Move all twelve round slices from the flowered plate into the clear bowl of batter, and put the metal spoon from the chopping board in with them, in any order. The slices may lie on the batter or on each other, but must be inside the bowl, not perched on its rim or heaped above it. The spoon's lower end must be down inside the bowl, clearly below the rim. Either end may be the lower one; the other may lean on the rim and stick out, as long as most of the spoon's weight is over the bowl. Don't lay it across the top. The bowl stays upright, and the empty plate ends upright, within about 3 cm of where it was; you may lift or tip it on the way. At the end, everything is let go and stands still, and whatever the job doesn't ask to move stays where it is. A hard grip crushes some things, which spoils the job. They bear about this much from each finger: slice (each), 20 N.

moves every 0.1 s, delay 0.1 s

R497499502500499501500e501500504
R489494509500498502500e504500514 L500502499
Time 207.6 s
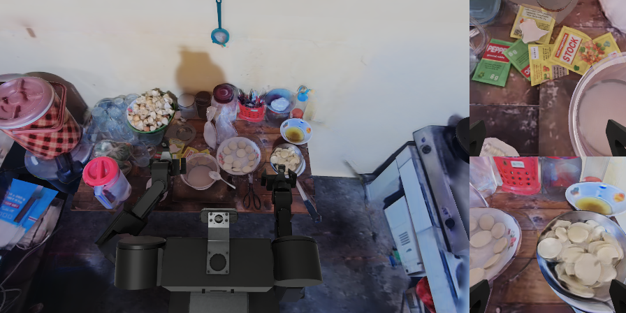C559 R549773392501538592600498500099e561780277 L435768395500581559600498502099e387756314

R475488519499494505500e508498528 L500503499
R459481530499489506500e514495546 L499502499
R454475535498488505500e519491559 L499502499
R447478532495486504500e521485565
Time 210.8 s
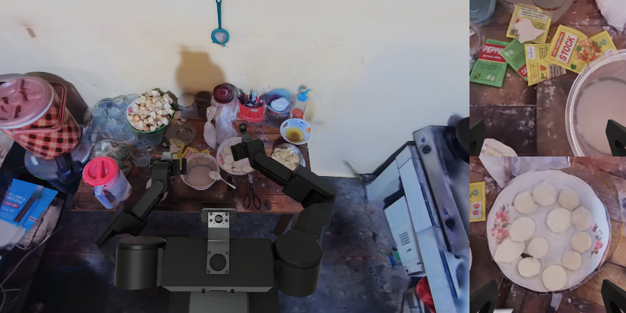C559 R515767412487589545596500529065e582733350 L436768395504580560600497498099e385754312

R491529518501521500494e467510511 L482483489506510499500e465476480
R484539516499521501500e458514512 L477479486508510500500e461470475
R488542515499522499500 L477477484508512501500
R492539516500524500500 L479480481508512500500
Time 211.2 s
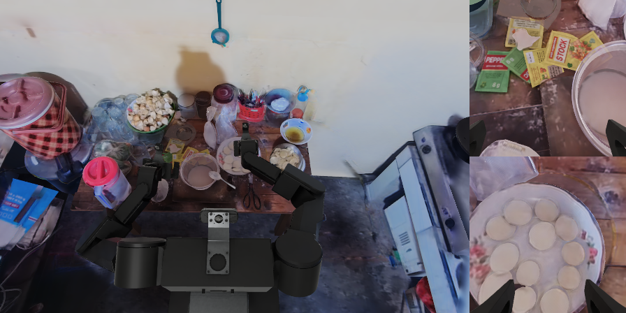C559 R515776422503586550600499496058e571736353 L430762390517575564598494480099e373746302

R491544513499524501500 L478480481508512500500
R492548514498520501500 L476482478507512500500
R494549517498517501500 L474482479508511500500
R496545511497510501500 L474484477507511500500
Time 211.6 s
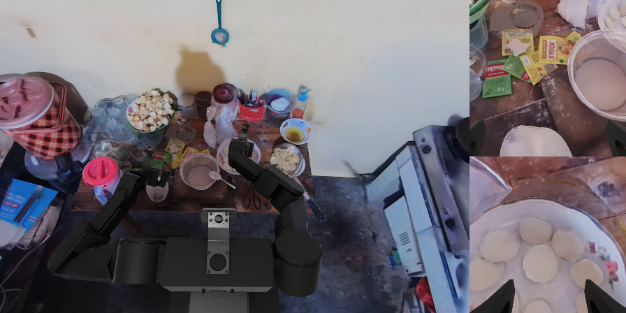C559 R514789431518584552595499469058e555742354 L423756381532566568592495461099e362733287

R495542502495504502500 L474485476507512501500
R496530496496502502500 L474487476507511501500
R496519493496502502500 L474490477505509501500
R490511493 L476494483503506501500
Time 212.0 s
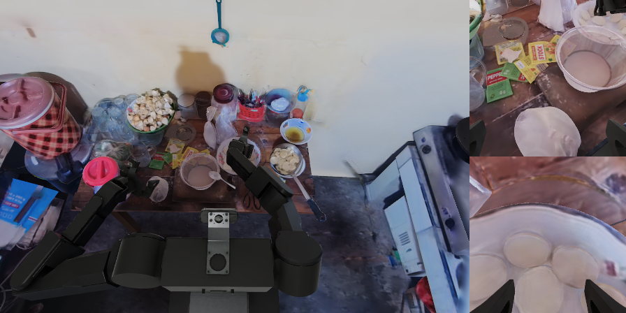C559 R516799433520585548594498465058e548744354 L415751369547558566582498443099e355715272

R487508493 L479495487503505501500
R487508493 L487496495
R488507493 L491499501
R488507493 L496498503
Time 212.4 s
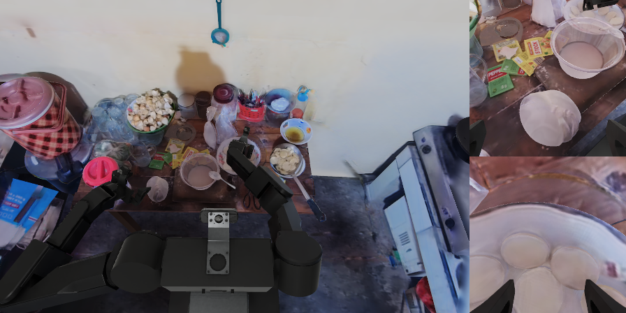C559 R515799433520585548594498465058e548745354 L412751366549558565580499440099e354710267

R489507493 L497498503
R488507493 L497498503
R491507494 L498498503
R495504496 L499498502
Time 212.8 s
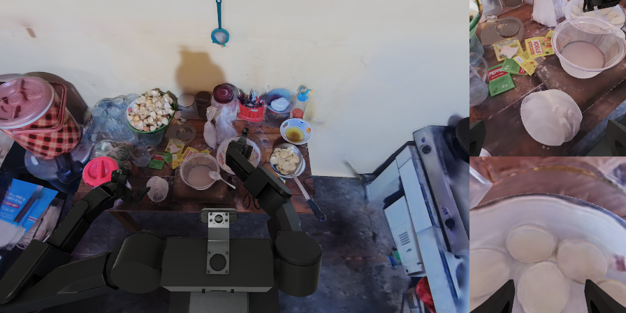C559 R513801432518586547594499466058e547745353 L411751366549558565580499440099e354710267

L499498502
L499498502
hold
hold
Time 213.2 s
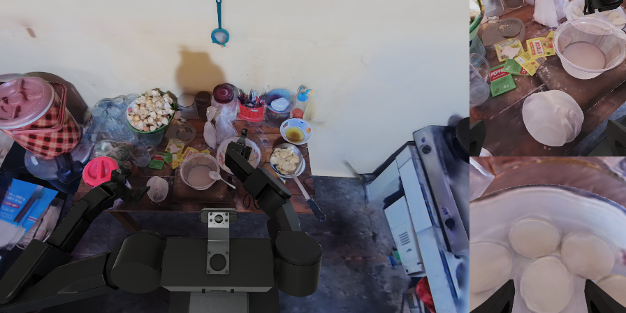C559 R512801432518587547594499465058e546746353 L411750367549557566580500440099e354710267

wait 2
R498502500500499500500
R497505499499498500500
R497507499498498500500
R499507498498498500500
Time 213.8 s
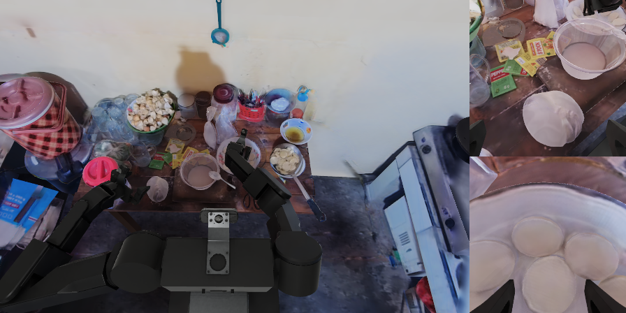C559 R512802432517587547595499468058e546746353 L411750367549557566580500440099e354710267

R500504498
R501502499
hold
hold
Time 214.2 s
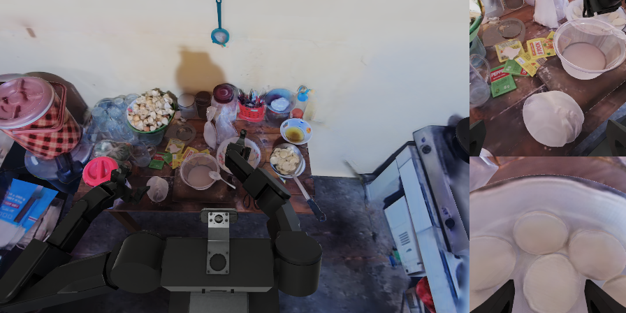C559 R511803431516588545595499468057e546746353 L411750367549557566580500440099e354710267

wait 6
R501501500
R502501500499501500500
R502502499499501500495
R503501500499501500495
R502500501500500500495
R501499501500500500495
R501499501500500500495
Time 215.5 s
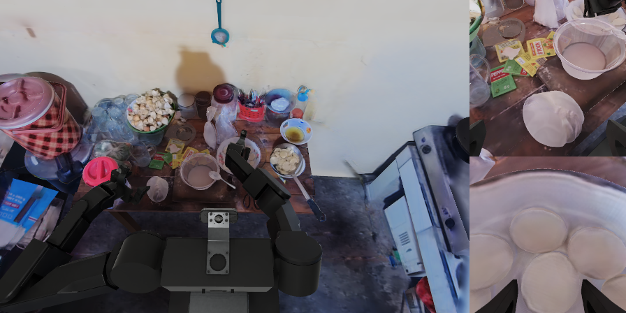C559 R511804431516588545595499468050e546746353 L411750367549557566580500440099e354710267

R501499501500501500495
R501499501500501500495
hold
R502499501
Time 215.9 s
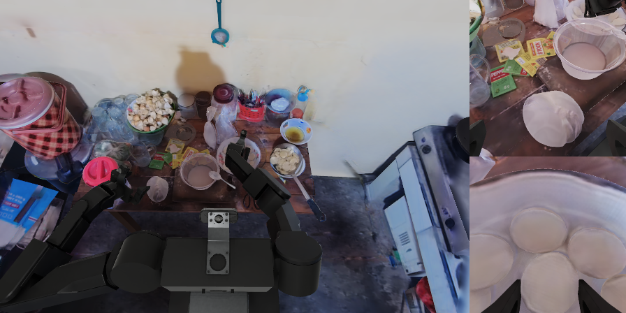C559 R511804431516588545595499468046e546746353 L411750367549557566580500440099e354710267

R502500501500500500508
hold
R499495500501501499500
R498490500503502499500
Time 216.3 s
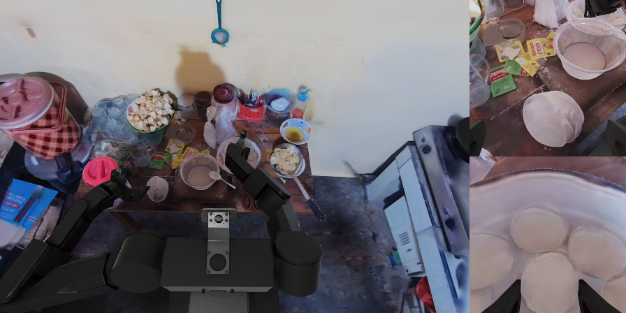C559 R512804431516588545595499467046e546746353 L411750367549557566580500440099e354710267

R494479500502499499500
R490468501501495500500
R481445501501484499500
R478427502500477498500
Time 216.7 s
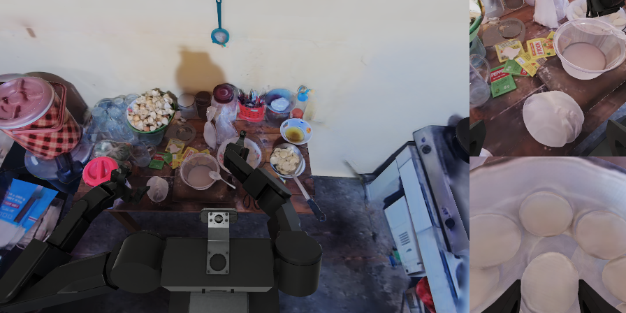C559 R509798426514592538596497471046e548742355 L411750367549557566580500440099e354710267

R467423497501473498500
R455432488500473499500
R444451475498472499500
R442463469497473499500e489466516
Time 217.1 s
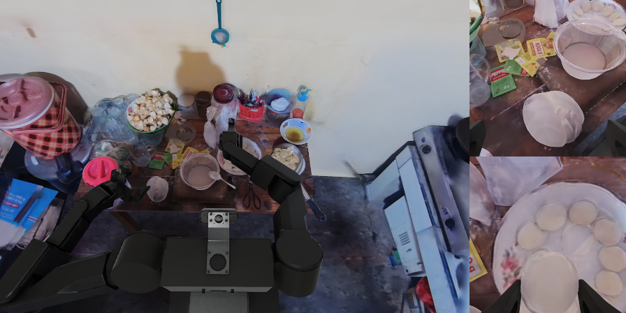C559 R496775422504593535600494505046e552729362 L411750367549557566580500440099e354710267

R437476464496473499500e480469515
R433479464498471498500
R431496459495472500500
R437511460495474499500e465492503
